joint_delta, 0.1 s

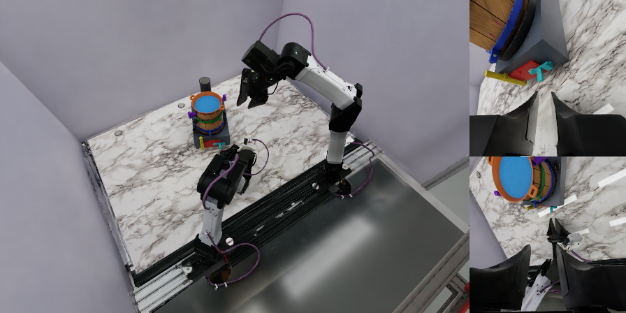R joints 39 104 130 -82 16 63, 324 -56 321, 58 15 -80, -35 -84 -41, 42. L joints -57 112 38 55 -42 31, 333 33 47, 94 -23 -25, -34 -67 -66, 20. Camera -183 311 940, 45 -29 -85, -54 -84 0

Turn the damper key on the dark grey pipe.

R500500500500500500501 L498480494487482496499
